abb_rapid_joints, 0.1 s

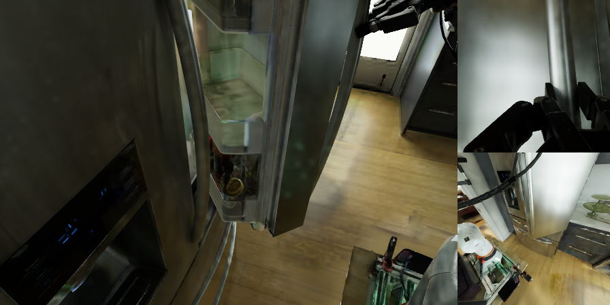R joints -10 -48 -30 -113 21 106 -53, 317 -251 815, 80 21 -57, -25 97 0, 29. Camera 272 430 1066, 32 -66 -68, -90 -44 0
MoveAbsJ [-9.7,-47.9,-30.4,-113.2,21.2,106.4,-53.4], vmax, fine, tool0;
g_MoveTo 29.3;

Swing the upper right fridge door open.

MoveAbsJ [-7.4,-42.0,-37.0,-104.7,19.2,100.5,-56.1], vmax, fine, tool0;
g_MoveTo 0.0;
